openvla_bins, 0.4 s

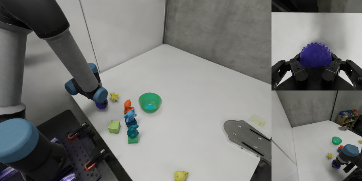R -236 89 925, 5 73 68, -65 -49 58, 73. Camera 728, -5 -73 -68

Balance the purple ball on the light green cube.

129 125 125 128 128 128 99
